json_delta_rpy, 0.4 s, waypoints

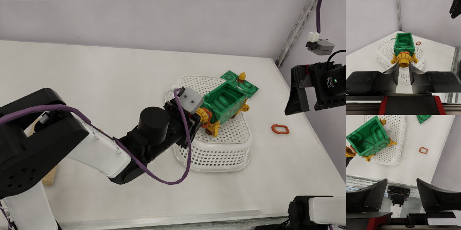R 219 -300 267, 56 11 -82, 18 -98 0, 90. L 252 -53 177, 63 -77 2, -77 -63 -1, 29. Camera -249 190 731, 66 -24 -71, -15 -97 19

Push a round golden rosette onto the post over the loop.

{"right": {"position": {"x": -0.1, "y": 0.0, "z": -0.2}}, "left": {"position": {"x": 3.3, "y": -6.3, "z": -9.1}, "rotation": {"roll": 1.0, "pitch": 0.7, "yaw": 0.0}, "grip": 0.00}}
